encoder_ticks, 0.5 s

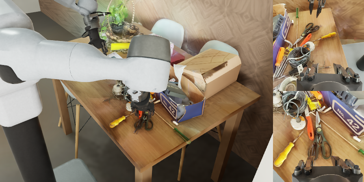R joints 40 35 -108 111 97 -27 13, 443 -175 87, 28 26 -92, 68 -73 0, 47. L joints -48 -39 106 -93 -50 1 49, 432 153 187, -9 -57 -82, -99 14 0, 43. Camera -96 -880 902, 46 65 -61, 82 -58 0
2506,2447,814,3311,3157,1736,2200,47,1507,1602,3250,986,1474,2063,2605,43

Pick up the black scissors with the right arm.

2507,2487,794,3291,3172,1759,2192,46,1505,1603,3248,982,1473,2064,2605,44
